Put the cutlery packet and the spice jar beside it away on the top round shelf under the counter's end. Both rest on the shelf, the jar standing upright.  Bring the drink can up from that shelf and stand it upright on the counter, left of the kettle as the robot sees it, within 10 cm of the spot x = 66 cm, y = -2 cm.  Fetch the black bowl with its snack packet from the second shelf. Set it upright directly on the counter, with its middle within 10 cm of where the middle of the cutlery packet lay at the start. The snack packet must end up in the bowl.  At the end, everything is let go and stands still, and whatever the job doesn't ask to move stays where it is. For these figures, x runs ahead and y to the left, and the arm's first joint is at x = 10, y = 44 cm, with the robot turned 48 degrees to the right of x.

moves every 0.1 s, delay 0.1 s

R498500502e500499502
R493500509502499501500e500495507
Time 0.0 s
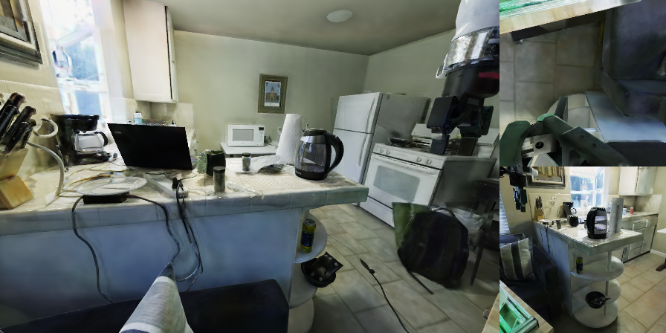C517 R601520345494599489405491469088e673465256

R485499520503498502500e500490516
R475499533506497504500e499483527
R465499546507496505500e497477540
R455499557509496506500e493471552
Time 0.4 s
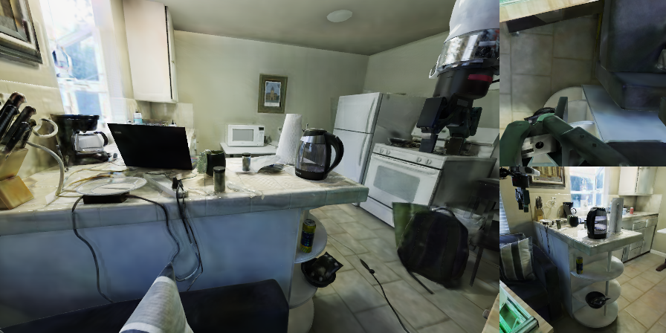C517 R595520352491599494406489467088e673462261

R445500566510495506500e487468562
R435503572511495506500e480467570
R425507575513494507500e471468576
R416512576514494507500e461472578
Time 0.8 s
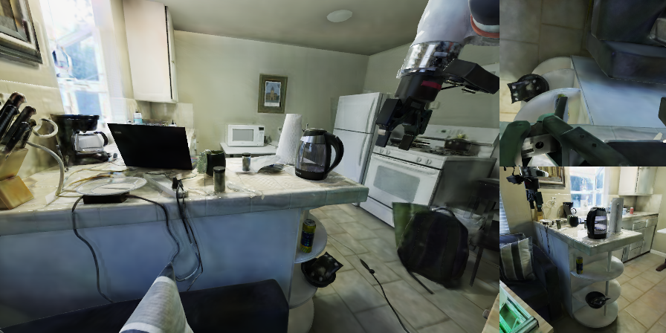C517 R582521368483599504409486461088e670455274

R408516575515494507500e451476578
R402520571516493507500e442482575
R397524566517493507500e434489571
R395527558519492507500e428496564
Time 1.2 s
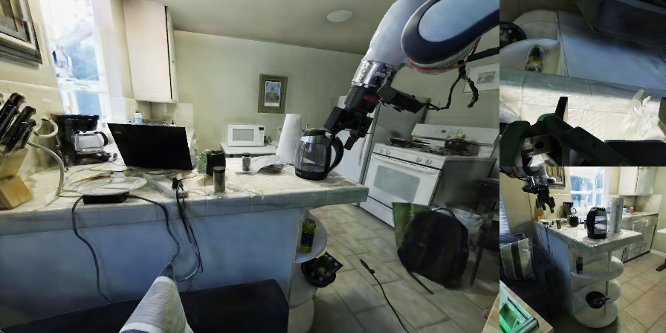C517 R556526387474595518414485451088e659449293

R394529549520490507500e423503556
R395529538520489507500e421510546
R398529528519488507500e422515537
R403527518519487508500e425520529
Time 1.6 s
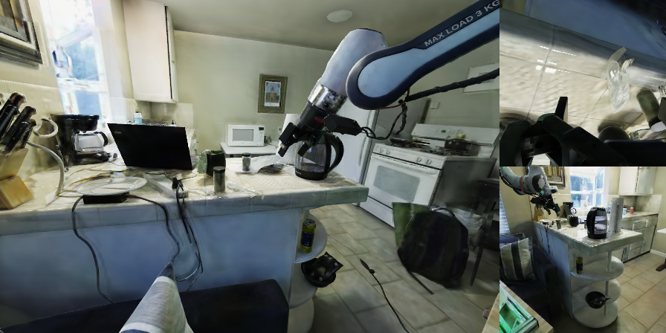C517 R523537400462586533422490438088e636450310

R408526508518487508500e429523521
R417522501517487507500e435524513
R428519496515488506500e443524507
R440514495513490506500e452522503
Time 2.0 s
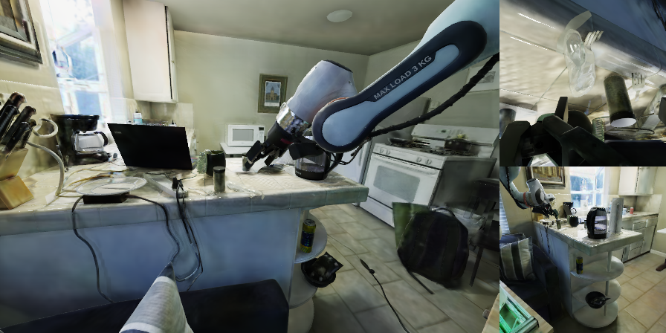C517 R501545399452578539432495427088e620454315

R453509496511492505500e463518501
R468503499508494504500e474513500
R480498503505497503500e485508500
R489494506504499502500
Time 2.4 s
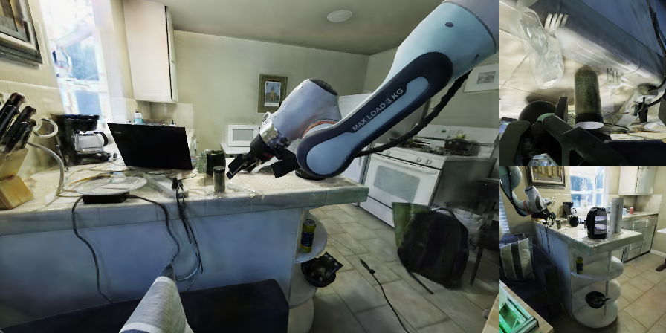C517 R488551396446573541438499421088e610459316

R494492507503500501500
R496493506
R496494504
R496495503
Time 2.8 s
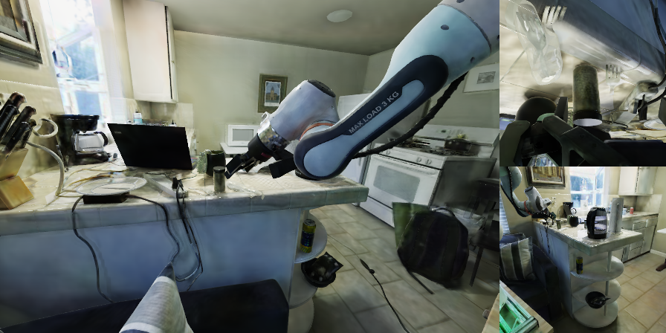C517 R487550396445572542439500421088e608460315

R496496503
R497498502
R498499501
hold
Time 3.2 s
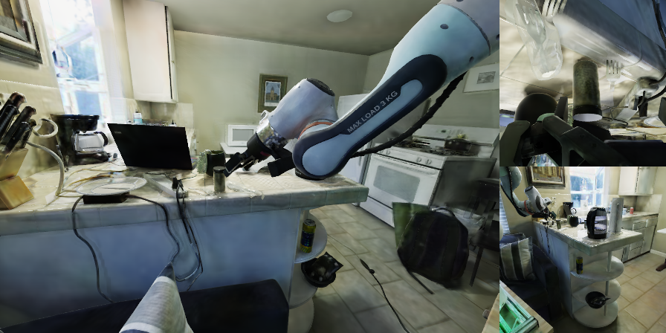C517 R486549397445571543439501421088e608460315

hold
hold
hold
R493507511502501505493
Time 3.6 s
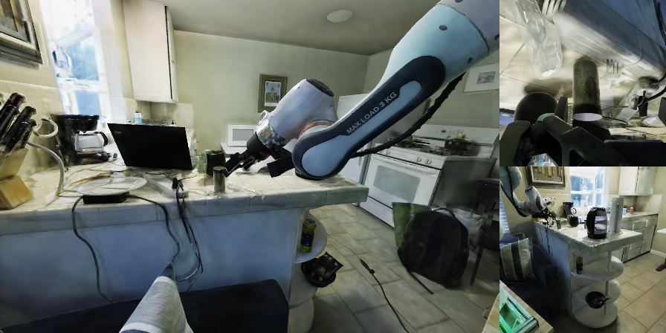C517 R486549397445571543439501421088e607460315

R486514522506501508493
R482519528507501509495
R477525533508502509494
R473526535508502510494
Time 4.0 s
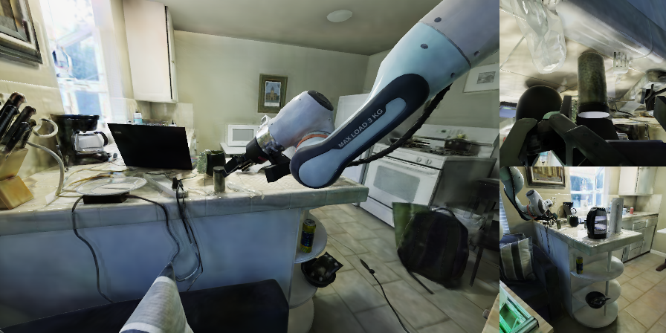C517 R484551402440565547438500421080e602464316

R475521530507502509500
R473521530506502507500
R472521530505502506500
R470520530503502505500
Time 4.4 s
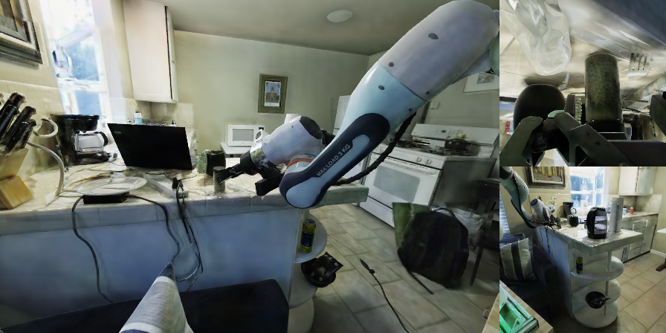C517 R477559410436557551438501422074e591474319

R470521531502502504500
R478515526501502503500
R486509519
R492504512
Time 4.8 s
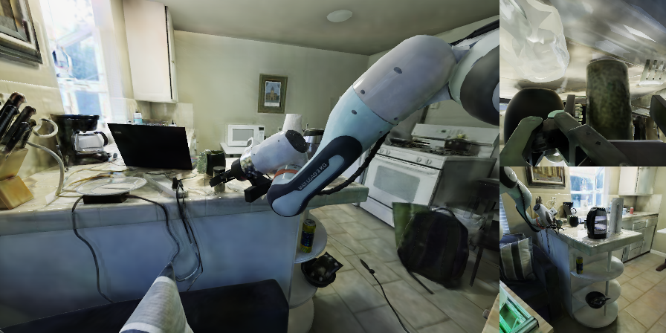C517 R470565416435554554438503422074e584484322

R496500508498501502500
R499499506498501502500
R500499506498501502500
R502500505
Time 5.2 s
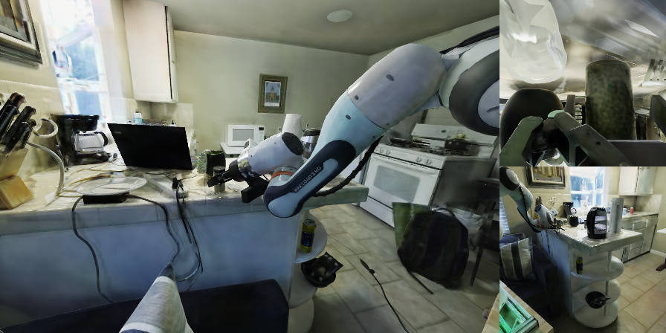C517 R469565417434553554437501422074e583486323

R501500503499500500460
R501500500500500499460
R501500499501499499460
R501500498501500499460
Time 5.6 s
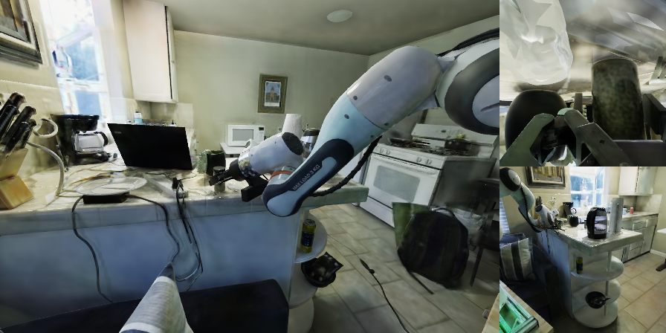C517 R469565418434553554437499423051e584486325

R501500498500500499460
R501500498500500499460
R501500498500500499460
R501500498500500499460
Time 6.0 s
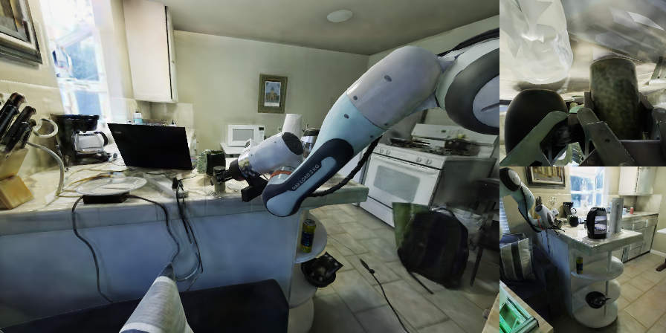C517 R469565418434553554437500423043e584486325

hold
hold
hold
hold
R504489499
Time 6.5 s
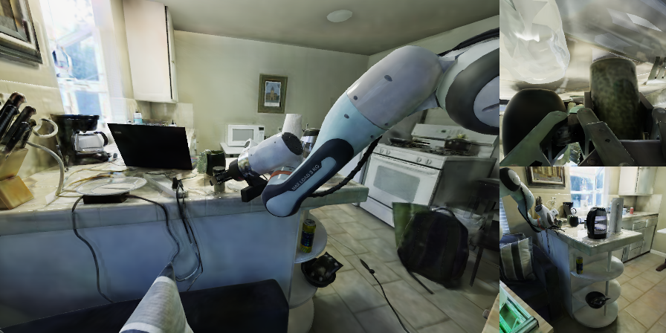C517 R468565418434553553437500422043e584486325

R507478498
R509467496
R510459495
R510468495
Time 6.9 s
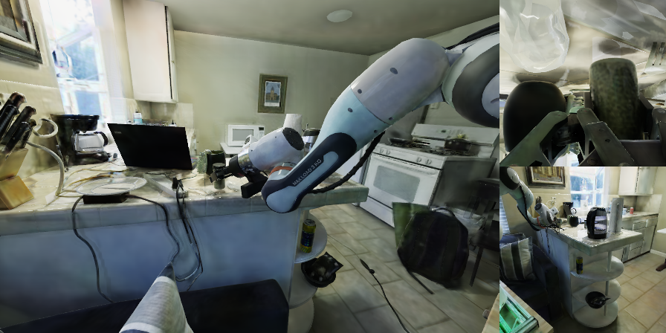C517 R469560417434553554437500422043e585483324

R509481496
R508493498
R507499499
R505500500
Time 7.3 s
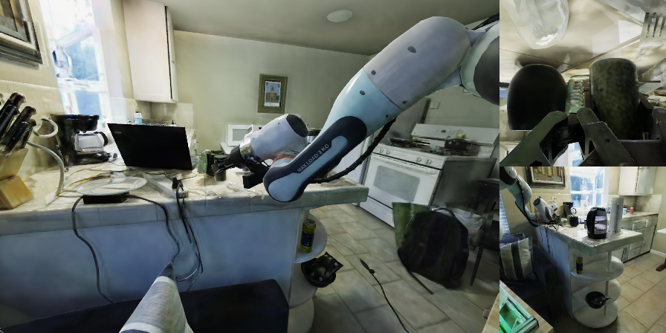C517 R470554416434553553437499423043e588478323

R504498500
R502497500
R502496500
R501498500
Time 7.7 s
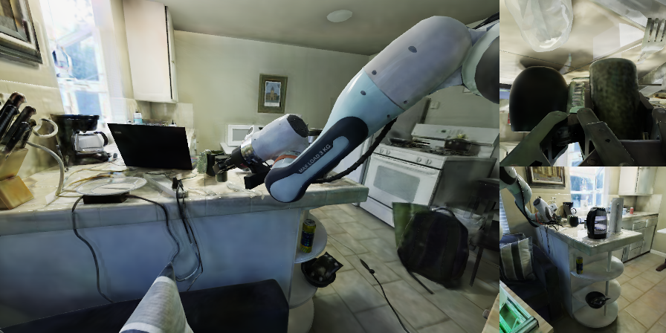C517 R471554416435553554437501422043e589478323

hold
hold
hold
hold
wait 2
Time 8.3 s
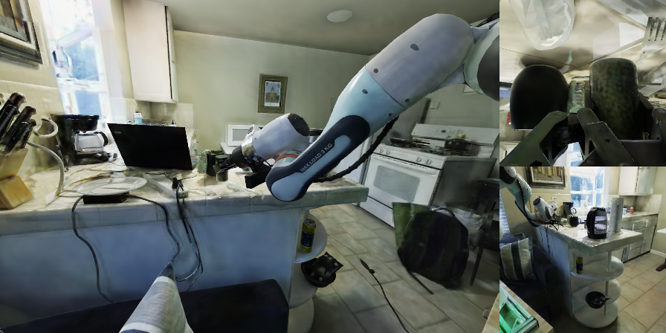C517 R471554416435554553437501422043e589478322

hold
hold
R513500494
R526500487500502500490
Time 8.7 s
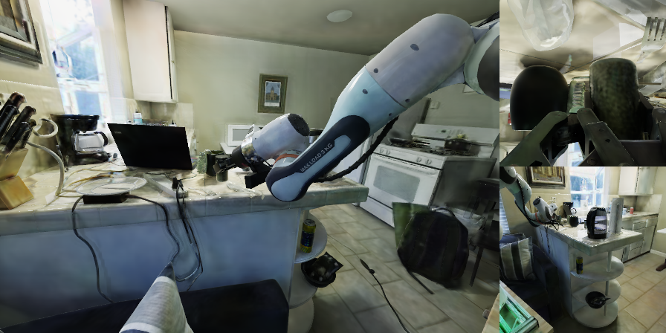C517 R472554416435554554437501423043e589477321

R538499480
R533496480
R537496478499502502490
R540495478499503502490
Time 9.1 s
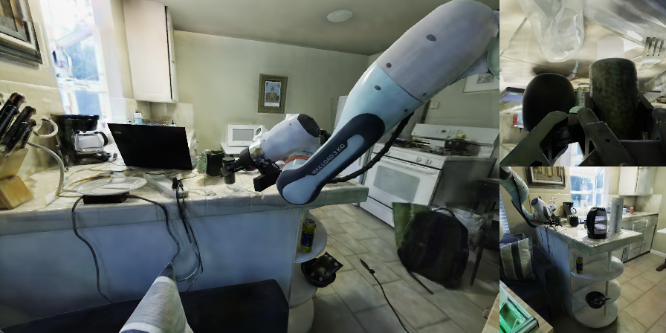C517 R479555413437555555435502424043e591473317

R545495476499503502490
R536495479
R537495479
R540493479502501501490
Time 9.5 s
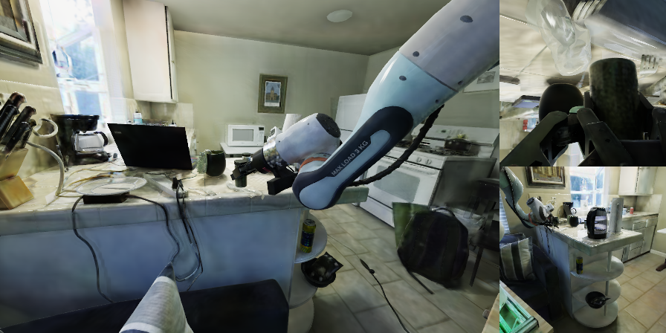C517 R490555407439557556432499426043e595468310

R545492478
R535492481
R536495481502500500490
R539496483502501500490
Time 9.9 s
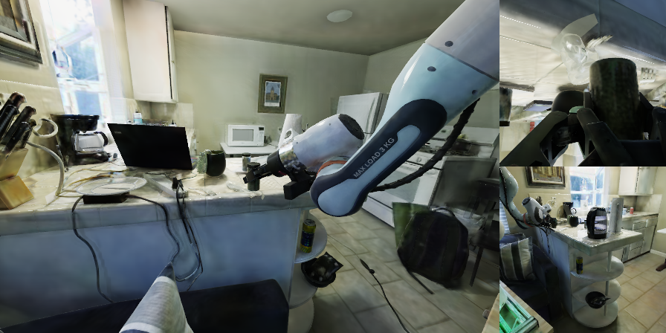C517 R501556401441557557430499428043e600463305

R542496484502502500490
R544500485502502500490
R545504486502502500490
R542504490502502500490
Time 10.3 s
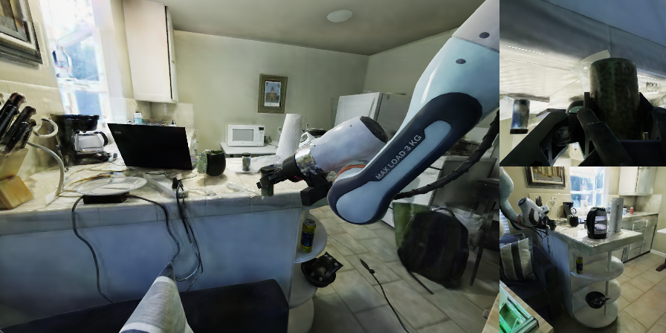C517 R513558397444560558428498431043e605460302

R542508494502503500490
R540511498502504499490
R537511501503504499490
R535514505503504499490
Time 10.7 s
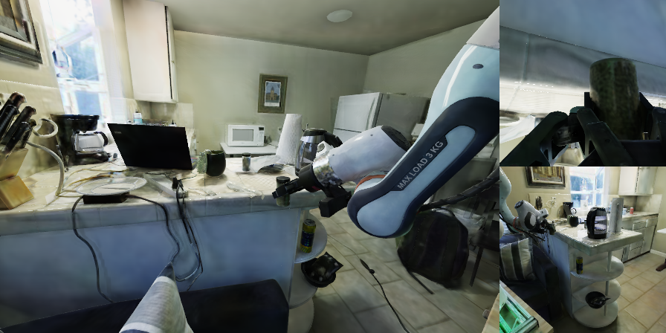C517 R525565394448563558424498435043e608458301

R533516508503504499490
R533520512503505500490
R522513513503504501490
R520516515503504501490
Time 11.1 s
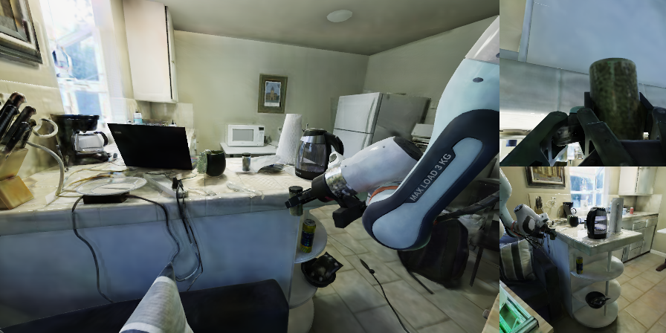C517 R537573394454566559421499439043e607459302

R520519516503504501490
R523524518502504500490
R518519517503503500490
R519520518503503501490
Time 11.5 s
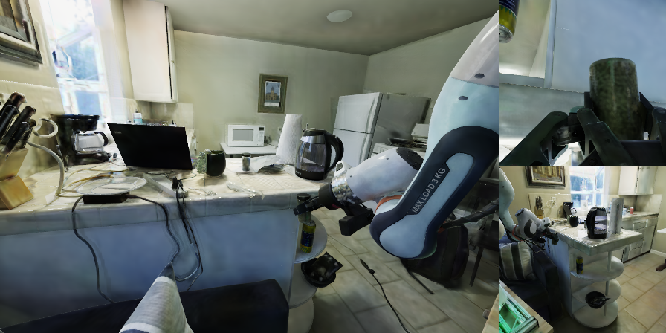C517 R546582396459569560417499444043e603461304

R520522518503503501490
R524526520502503501490
R519520518503502501490
R520521519503502501490
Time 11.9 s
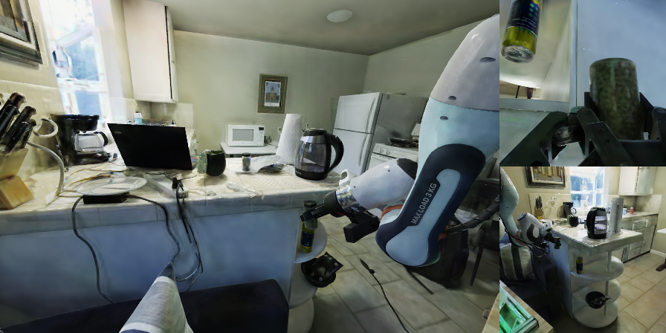C517 R553589399462570561415500448043e598466308

R521523520503502501490
R525527521502502501490
R519521519
R520522521502501501490
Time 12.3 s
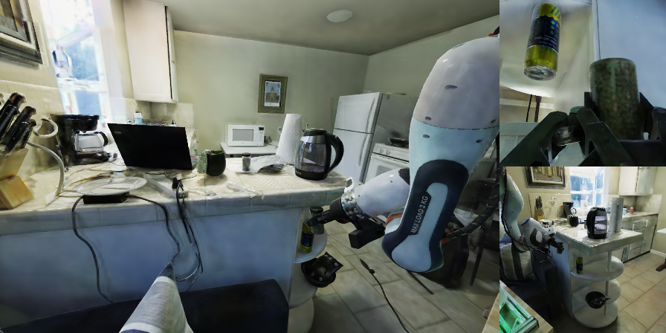C517 R560596402465571561413500450043e593470313

R520523522502501502490
R522526525502502502490
R516521523503501502490
R518523524503501502490
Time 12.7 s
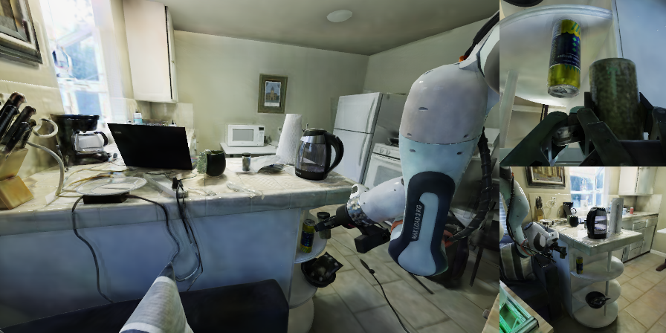C517 R569603406468572561411500454043e590475320

R518525524502501502490
R523528525
R517523523502500502490
R519524524502500502490
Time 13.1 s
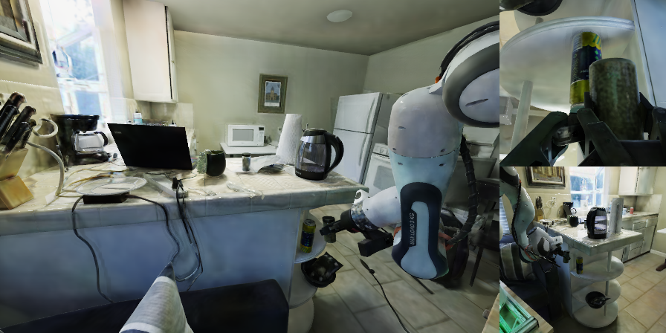C517 R577609410471573562410501456043e587482327

R520526524502501502490
R523529525502501503490
R517524521502500503490
R519527521502500503490
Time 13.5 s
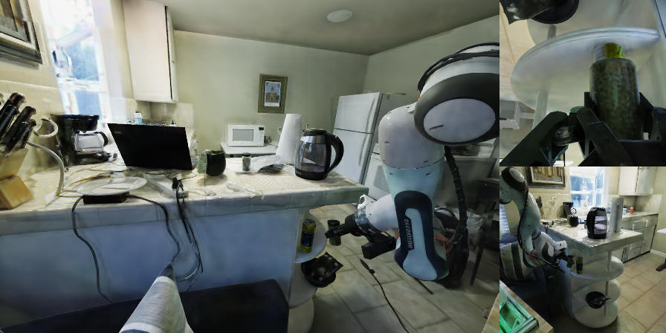C517 R586617416474574562409501459043e586490336

R520528522502501503490e508534540
R524531524501501503490e512535543
R518525521502500503490
R520525525503500502490
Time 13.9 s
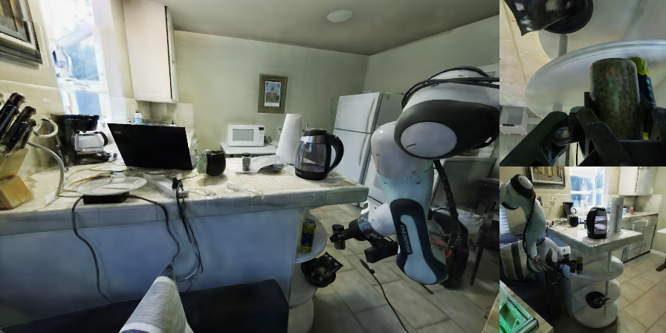C517 R594625420476575561407501463043e587498344

R520526527503500502490
R519528527503500502490e519534538
R516529534504500503490e522537540
R513528541506499504490
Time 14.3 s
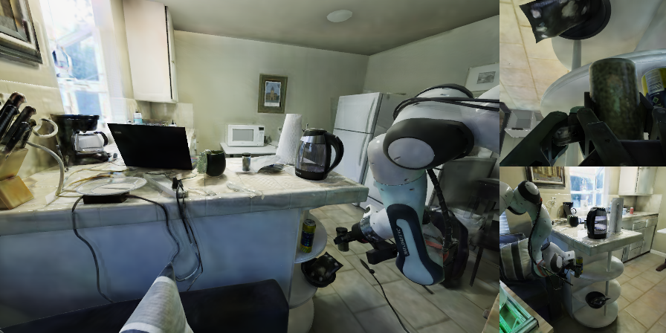C517 R601632426479576562406501466043e590505351

R509522539507498504490
R501518544509497504490
R494515546510497504490
R489513546511497504490
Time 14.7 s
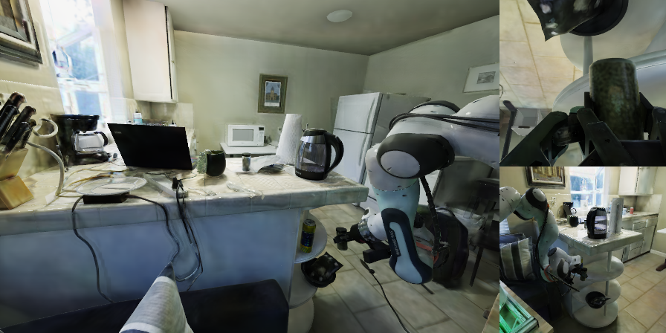C517 R604636435478573565405501468043e594511358

R486510549512497505490e518534522
R484509551513498505490e518535521
R484508553514498505490
R489507543512499504490
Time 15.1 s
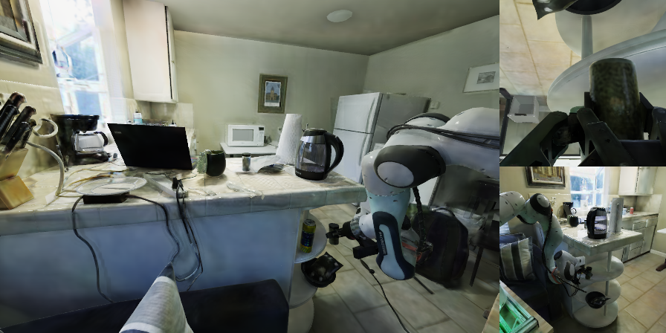C517 R599638449474566570406499466043e596519362

R490508540511499503490
R491510537510499502490
R491510535509499502490
R493510533508500502490
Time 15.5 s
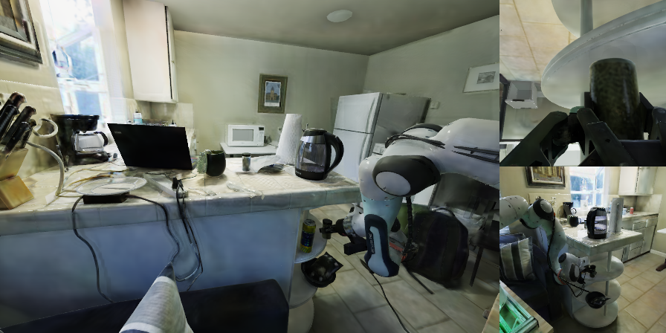C517 R596639458472561574406499465043e598525364

R497509525507500501490
R499510522506500501490
R500510518506500501490
R500510517505500500490
